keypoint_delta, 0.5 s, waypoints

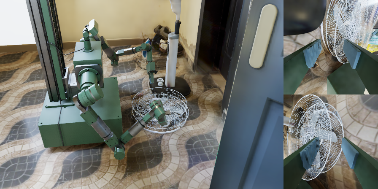R 156 1155 1410, 31 78 54, 19 51 -84, 47. L 83 1158 1884, 8 77 -63, 15 -63 -76, 47. Camera 1311, 0 56 83, 100 0 0

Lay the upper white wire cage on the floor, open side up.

R525550530500502496499497504 L512549456502496496501502503
